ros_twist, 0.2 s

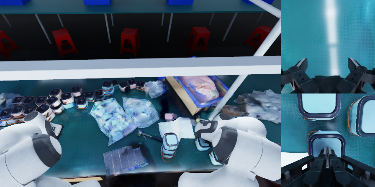R 334 -506 91, -1 -1 -100, -100 1 1, 1. L 361 561 140, 0 -1 -100, -100 7 0, 85. Camera -61 11 1114, 65 -4 -76, -5 -100 1

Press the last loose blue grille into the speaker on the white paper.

right_twist: {linear: {x: -0.001, y: 0.000, z: 0.009}, angular: {x: 0.00, y: 0.00, z: 0.00}}
right_gripper: {position: 0.000}
left_twist: {linear: {x: 0.000, y: 0.000, z: 0.000}, angular: {x: 0.00, y: 0.00, z: 0.00}}
left_gripper: {position: 0.085}
